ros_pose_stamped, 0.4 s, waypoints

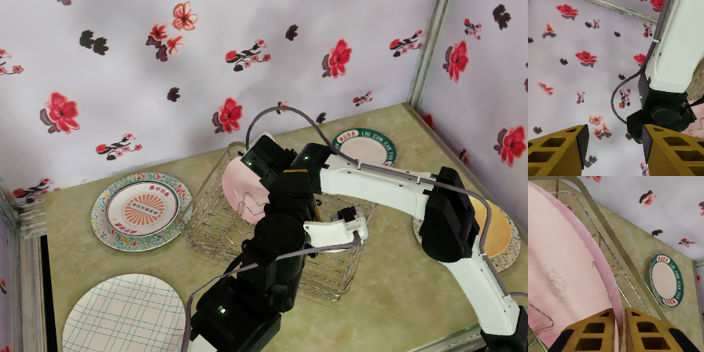R 483 -44 182, 74 -29 -61, 13 -83 55, 5. L 221 44 432, 81 -59 -5, -21 -21 -96, 42. Camera -196 262 964, 64 -24 -73, -35 -94 0
right_pose: {position: {x: 0.4830, y: -0.0438, z: 0.1825}, orientation: {x: 0.880, y: 0.173, z: 0.372, w: 0.239}}
right_gripper: {position: 0.0051}
left_pose: {position: {x: 0.2215, y: 0.0440, z: 0.4320}, orientation: {x: -0.420, y: 0.590, z: -0.654, w: 0.218}}
left_gripper: {position: 0.0417}

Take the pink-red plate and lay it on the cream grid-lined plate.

right_pose: {position: {x: 0.4681, y: -0.0339, z: 0.2016}, orientation: {x: 0.850, y: 0.175, z: 0.409, w: 0.281}}
right_gripper: {position: 0.0000}
left_pose: {position: {x: 0.2111, y: 0.0880, z: 0.3671}, orientation: {x: -0.487, y: 0.605, z: -0.588, w: 0.227}}
left_gripper: {position: 0.0414}
